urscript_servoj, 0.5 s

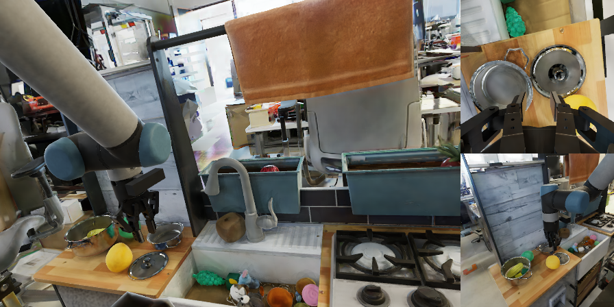R joints -174 -40 93 -143 -90 106, 644 203 72, 0 0 -100, -98 18 0, 32. Camera 179 -294 428, 86 41 -30, 37 -91 -19
servoj([-3.0358, -0.7040, 1.6253, -2.4904, -1.5716, 1.8525])
rq_move(159)

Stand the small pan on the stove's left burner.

servoj([-3.0411, -0.6665, 1.5898, -2.4936, -1.5716, 1.8489])
